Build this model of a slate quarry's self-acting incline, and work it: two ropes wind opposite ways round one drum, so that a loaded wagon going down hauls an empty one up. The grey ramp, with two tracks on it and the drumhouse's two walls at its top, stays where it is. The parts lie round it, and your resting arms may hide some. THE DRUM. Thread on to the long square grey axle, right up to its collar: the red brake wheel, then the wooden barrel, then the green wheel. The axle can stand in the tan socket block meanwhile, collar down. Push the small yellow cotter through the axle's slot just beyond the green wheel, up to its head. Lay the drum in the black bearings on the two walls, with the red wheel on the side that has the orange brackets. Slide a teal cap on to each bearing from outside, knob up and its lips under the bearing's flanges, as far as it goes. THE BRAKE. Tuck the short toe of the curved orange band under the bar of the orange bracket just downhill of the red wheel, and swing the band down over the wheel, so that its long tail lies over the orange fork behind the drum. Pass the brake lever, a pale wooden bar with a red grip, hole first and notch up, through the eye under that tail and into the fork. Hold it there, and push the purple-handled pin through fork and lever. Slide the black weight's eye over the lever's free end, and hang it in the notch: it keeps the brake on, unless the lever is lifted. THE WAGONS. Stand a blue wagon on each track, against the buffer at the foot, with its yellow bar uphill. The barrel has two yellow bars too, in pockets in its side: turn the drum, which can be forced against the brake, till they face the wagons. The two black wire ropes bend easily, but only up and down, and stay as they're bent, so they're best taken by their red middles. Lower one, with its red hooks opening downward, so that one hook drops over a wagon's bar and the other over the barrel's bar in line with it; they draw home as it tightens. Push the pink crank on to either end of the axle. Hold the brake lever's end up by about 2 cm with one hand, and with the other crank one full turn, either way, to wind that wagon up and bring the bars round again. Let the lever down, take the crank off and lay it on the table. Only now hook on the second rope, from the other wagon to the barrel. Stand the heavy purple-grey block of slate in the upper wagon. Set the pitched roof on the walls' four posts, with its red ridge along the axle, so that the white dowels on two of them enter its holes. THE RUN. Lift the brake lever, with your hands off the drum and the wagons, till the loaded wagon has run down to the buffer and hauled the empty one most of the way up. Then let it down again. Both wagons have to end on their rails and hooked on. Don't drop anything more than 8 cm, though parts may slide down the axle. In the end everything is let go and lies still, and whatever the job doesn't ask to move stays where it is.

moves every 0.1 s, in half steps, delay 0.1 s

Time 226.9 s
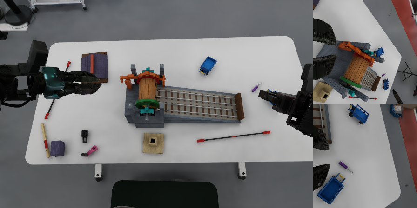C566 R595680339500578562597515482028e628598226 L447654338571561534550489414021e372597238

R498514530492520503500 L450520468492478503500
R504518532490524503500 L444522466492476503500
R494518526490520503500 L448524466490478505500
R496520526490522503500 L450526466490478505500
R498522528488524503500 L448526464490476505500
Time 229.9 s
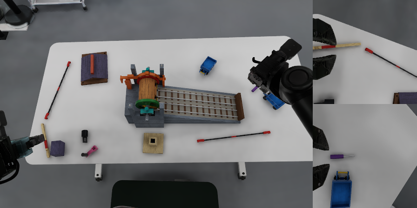C566 R598698355527594523564500423028e602623260 L382692302489588546597499526021e368573215

L494520498498490500500
L492516497500490500500
L498512500500492500500
L496514500498494500500
L498514502500494500500
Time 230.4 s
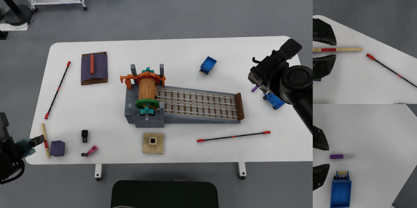C566 R598697355527593523564500423028e603622260 L380696301484588545594500533021e368576216

L496514502500492500500
Re506488504 L502510498
Re506488504
hold
hold
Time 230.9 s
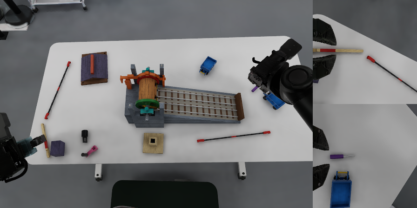C566 R598697355527593523564500423028e604620260 L380697302482588544593500537021e368578217

hold
hold
hold
hold
hold
hold
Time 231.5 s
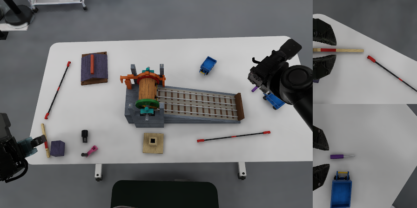C566 R598698355527593523564500423028e604620260 L380698301483588544593500537021e368579218

hold
L497516508
L493534514
L493542516
L493544514
L495536512
L495528508
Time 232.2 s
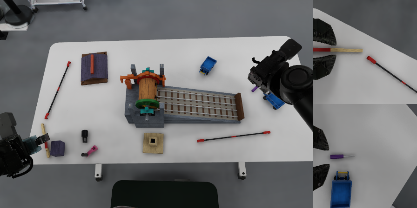C566 R598697355527593523564500423028e604620260 L379705305483588544593500537021e368585221

L495522508
L495520508
L498512504500500500479
L500504500500500500479
L500500500500500500487
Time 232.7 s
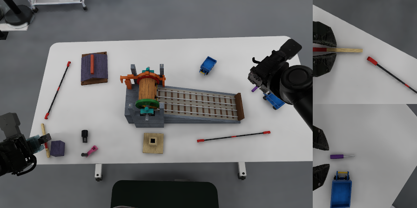C566 R598697355527593523564500423028e604620260 L378710307483588544593500537010e368590223

L500500500500500500493
L500500500500500500493
L500500500500500500493
L500486500
L500474500
L498456504
L498446506
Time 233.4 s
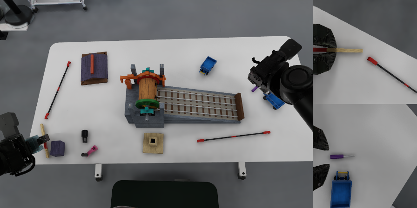C566 R598697355527593523564500423028e604620260 L378708306483589543593500538007e368588222

L498452506
L500464506
L500480504
L500490504
L500496502
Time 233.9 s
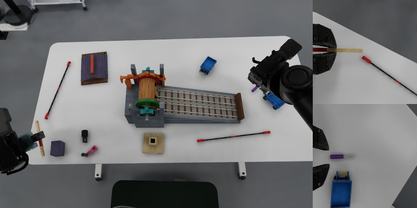C566 R598697355527593523564500423028e604620260 L378700306483588544593500538007e368582220

L500496502
L500496502
L500496502
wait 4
L506498506502508500493
L511494513504516500493
L515488521504524500493
L518484527506530498493
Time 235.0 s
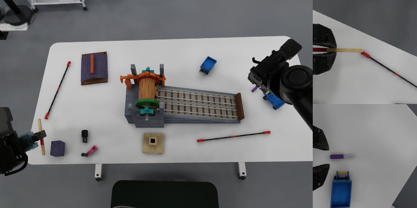C566 R598697355527593523564500423028e604620260 L380699308487588546596499529008e368582220

L522482536508534499493
L524482534506536500493
L530480536506536498493
L531480538508536497493
L531480538508536497493
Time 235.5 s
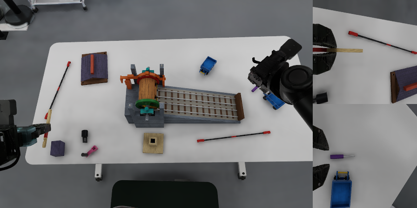C566 R598697355527593523564500423028e604620260 L387695315503585552600496500008e368582220

L534480536506536498493
L535478541506536498493
L537478541508536499493
L537478541508534499493
L539478539506536498493
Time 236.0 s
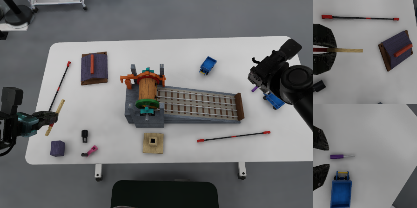C566 R598697355527593523564500423028e604620260 L398689325526582552593494463008e368586224

L541476541506536498493
L541474541504536498493
L543474541504536500493
L543474543506536500493
L547474541506536500493
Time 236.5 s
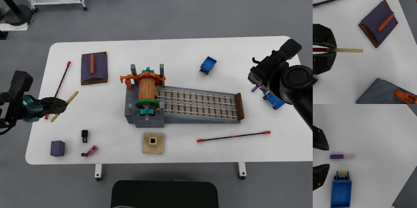C566 R598697355527593523564500423028e604620260 L408684333541580543577495436008e369592230

L545474539504536502493
L549472540504536504493
L549472542504536504493
L551474538502536504493
L554478536502536506493
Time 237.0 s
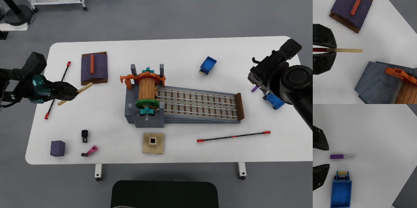C566 R598697355527593523564500423028e604620260 L420677341552580529551498414008e374601242

L556480532501536508493
L554482528501534508493
L533488518500520504493e528516536
L529492514500518506493e526514532
L531494512499520508493
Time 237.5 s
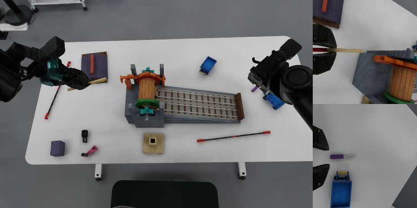C566 R598697355527593523564500423028e604620260 L432672348553584513523500403008e382605257

L537492513500520506493
L520496507500512504493
L516500505500510504493
L516502503498512504493
L518500503498510504493
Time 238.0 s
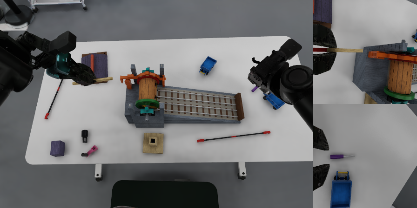C566 R598697355527593523564500423028e604620260 L438670350551586505509501400008e387606263

L514500503500508504493
L512500503500508504493
L512502501500508504493
L514502501500508504493
L510504501498508504493
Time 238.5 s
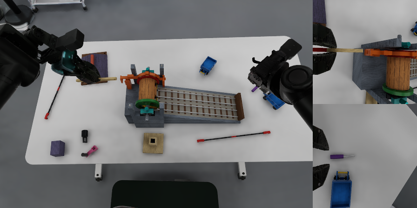C566 R598697355527593523564500423028e604620260 L442670351548587501502501400008e390606266

L506504500
hold
hold
L500504498
hold
hold
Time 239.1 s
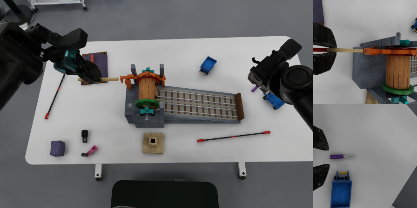C566 R598697355527593523564500423028e604620260 L443670351547588499499500400008e392606268

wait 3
L504500500
L510500499
L514498499
L514498501
L512498501
L510500501
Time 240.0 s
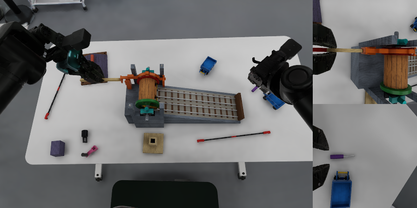C566 R598697355527593523564500423028e604620260 L445670351547588499499499400008e392606269

L510500501
L510500501
L506498500
hold
hold
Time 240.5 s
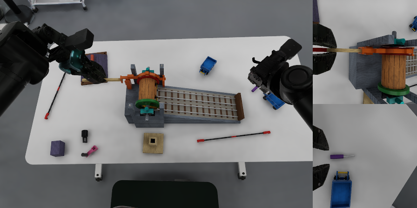C566 R598697355527593523564500423028e604620260 L447670350547588499499499400008e393606269

hold
L506500500
L510502501
L512502501
L510502501
L510502501
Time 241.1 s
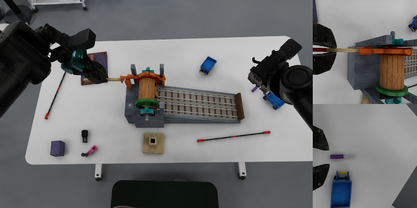C566 R598697355527593523564500423028e604620260 L449670351547588499499499400008e393607269

L510502501
L512502499
L512502499
L516502501
L516502499
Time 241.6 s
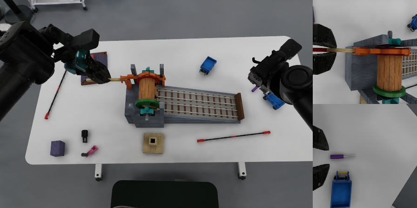C566 R598697355527593523564500423028e604620260 L451671351547588499499499400008e394607270

L512500501
L504500500
hold
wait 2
R504516504500498500500
R507530509500494500500
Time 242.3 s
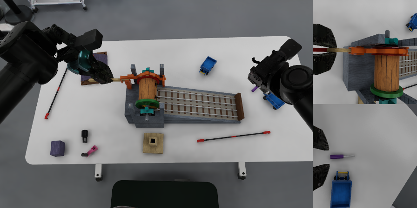C566 R598698356527593523565500424028e604620261 L453671351547588499499500400008e395607271

R508536505
R508530505498496500500
R506526504
R506524504
R504524504
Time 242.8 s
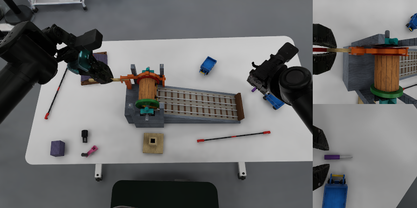C566 R600705358526594524567500426028e601621263 L453671351547588499499500400008e395607271

R504526502
R504524502
R504522502
R500512502500500498471
R500504500500500498471
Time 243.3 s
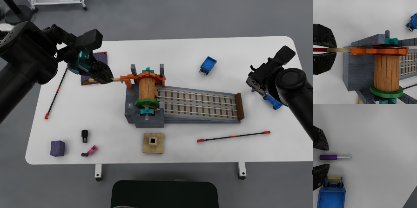C566 R601710359526593524567500426024e599622264 L453671351547588499499500400008e395607271

R498502498500500500481
R498504498500500500490
R498504498500500500490
R500504498498500500490
R500490496
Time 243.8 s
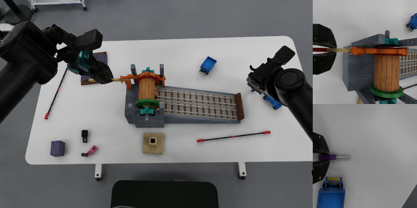C566 R601710359527593524567500426010e599622264 L453671351547588499499500400008e395607271

R498476498
R500458502
R500448504
R502452506
R500464506
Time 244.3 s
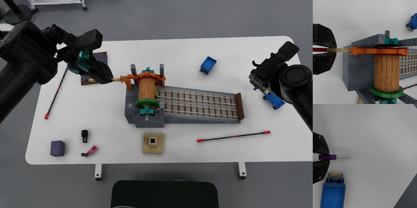C566 R601703358527594523567499426010e601620263 L453671351547588499499500400008e395607271

R500480504
R500490504
R500496502
R500496502
R500496502
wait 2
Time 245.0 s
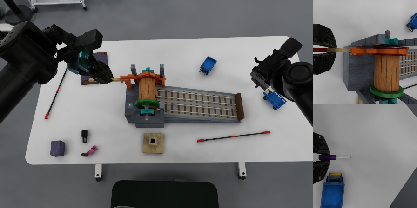C566 R601700358527593524567500426010e602619263 L453671351547588499499500400008e395607271

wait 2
R480488501500494504490
R458478499500488506490
R444468502501484508490
R436466499501484508490
R438464500501484508490
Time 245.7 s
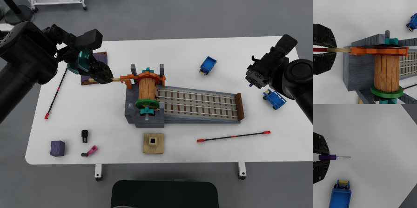C566 R592695358520595525573503432010e603618263 L453671351547588499499500400008e395607271

R462480501502490506490
R466478500502490504490
R448472496502486506490
R434464497501484508490
R458476499502490506490
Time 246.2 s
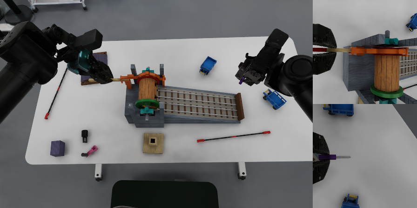C566 R580689358512595528580507440010e604617263 L453671351547588499499500400008e395607271

R456476499502490506490
R442472496502486506490
R432464497503484508490e501484508
R454476497502488506490e504482506
R462478495502490502490
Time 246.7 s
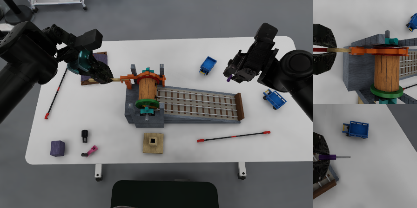C566 R565680356502595530586514451011e604615264 L453671351547588499499500400008e395607271

R448472494502488504490
R432466493504486506490
R454476497502490504490
R454476495502490504490
R446470492502488506490e499482512
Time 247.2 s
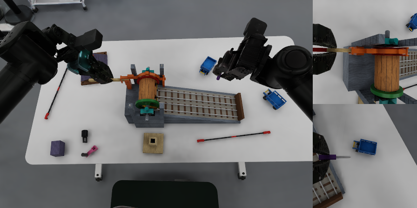C566 R553674355496595532590518460011e603614266 L453671351547588499499500400008e395607271

R432464491504486506490e497478514
R460478495504492502490
R456480493502492502490
R443474490502490504490
R429466489504486506490
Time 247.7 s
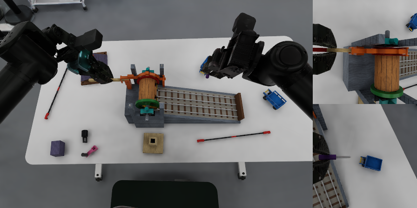C566 R540666353489594533592522468011e602611268 L453671351547588499499500400008e395607271

R454478493502490504490e495480514
R456478493502492502490e495476516
R449474490502492502490
R433470485502488504490
R455480491502492502490
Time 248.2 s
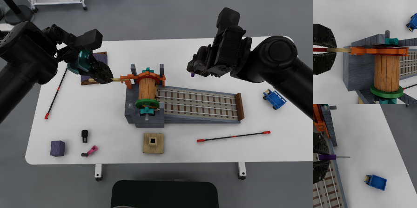C566 R526659350482593533594526478011e599608272 L453671351547588499499500400008e395607271

R455482491502492502490
R443478486502490502490e487476517
R429474483504488504490e482472521
R457482491504492500490
R455488487502494500490
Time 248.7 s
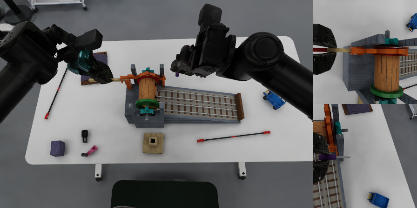C566 R513653347477591534595529486011e595604276 L453671351547588499499500400008e395607271

R441484484502492502490
R427480481502488502490e470480522
R453488489500494502490e483474517
R453490487502494500490
R441494484502494500490
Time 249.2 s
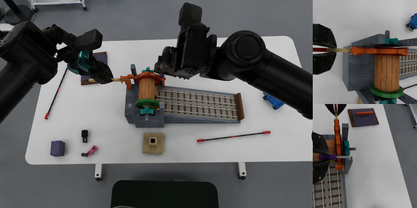C566 R500649344474590534595531492011e589601280 L453671351547588499499500400008e395607271

R425492477502490500490
R453496487e475480516
R453502487500496498490e471478516
R445506484502498494490
R430510475500496494490
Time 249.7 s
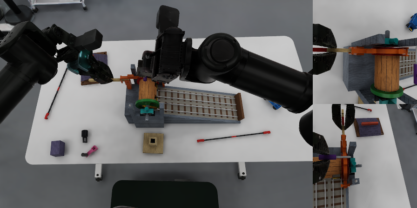C566 R485648340473590534595530497011e581598285 L453671351547588499499500400008e395607271

R453508485
R459520487501500492490e461480513
R455536487501502486490e445476516
R445540478501500484490
R467550488501504486490
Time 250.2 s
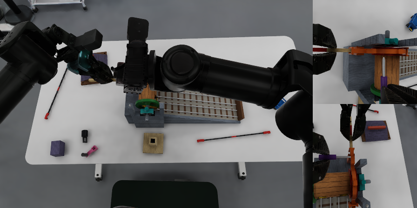C566 R472652335479592534597523498011e568596289 L453671351547588499499500400008e395607271

R482556493501504490490
R494546496501502492490e480488505
R498538498e490482503
R502532504
R504534502
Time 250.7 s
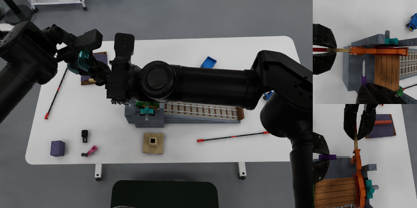C566 R468663334486593535599516497011e560595290 L453671351547588499499500400008e395607271

R500528498
R500520500
R500518500e496490502
R500518500e496488502
R502516502
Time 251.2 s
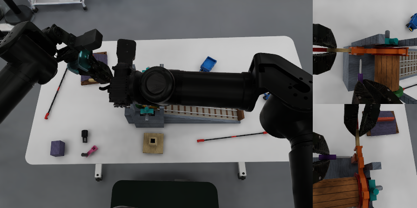C566 R468668334486593535599516497011e560596290 L453671351547588499499500400008e395607271

R500516500
R500516500
R500514500
R500508500
R500506500
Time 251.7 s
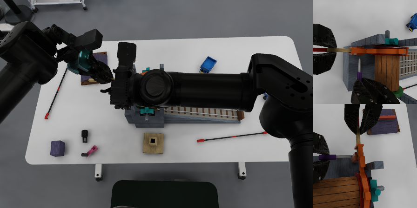C566 R468670334486593535599516497011e560596290 L453671351547588499499500400008e395607271

R500504500
R500504500
R500504500
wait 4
R500500504
R501498508500498498490
R501498508
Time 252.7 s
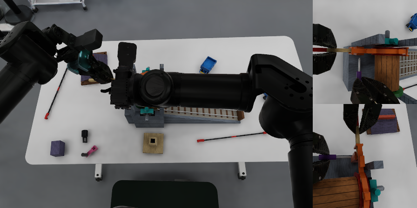C566 R468671334486593535599516497011e559596290 L453671351547588499499500400008e395607271

R499496510
R499498510
R501498510
R501496508
R501496512
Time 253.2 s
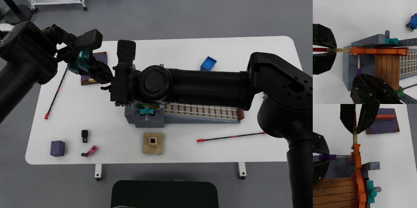C566 R468671336487593534599515498011e558595290 L453671351547588499499500400008e395607271

R501496514
R503494518
R505494516
R505492516
R505492516
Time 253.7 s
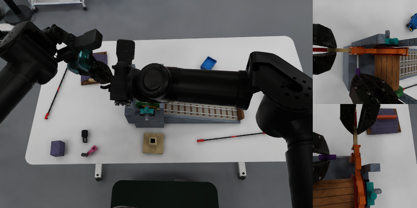C566 R468672336487593533599515499011e558595290 L453671351547588499499500400008e395607270

R505492516
R505492516
R505492516
R505492516
R505492514
R505492514
R505492514
R505492514
R505492514
R505492514
R505494510506504500490
R506494504510504501490
R506494504508502501490
R506496500506502500490
R504496496506502500490
R503500492
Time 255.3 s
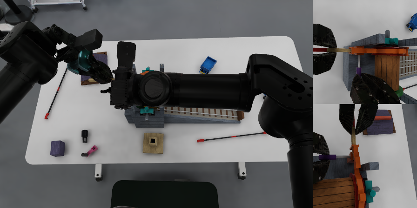C566 R468671336486591539599516498011e559596290 L453671351547588499499500400008e395607270

R501502490502500500490
R503500490504500500490
R503502490
R502502494
hold
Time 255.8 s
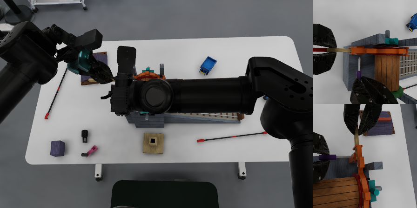C566 R468671334486590541599516498011e560597289 L453671351547588499499500400008e395607270

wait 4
R500500502
R500500506500500498490
R500500506500500496490
R500500506
R498500506
R498498506
